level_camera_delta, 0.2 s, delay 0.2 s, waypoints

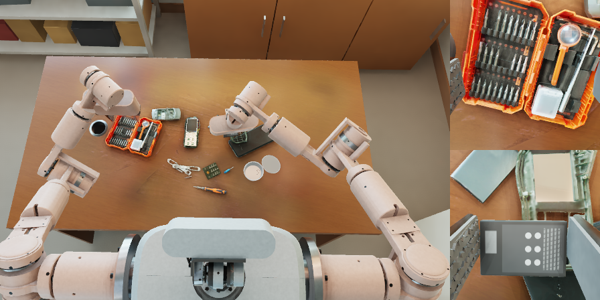R 26 1173 544, -5 95 31, 99 -1 17, 53. L -340 1125 566, 1 99 13, 100 -1 -3, 81. Camera 1246, 1 93 37, 100 -1 0

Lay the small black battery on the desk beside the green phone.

R438531492500509501489 L500500500500500500501
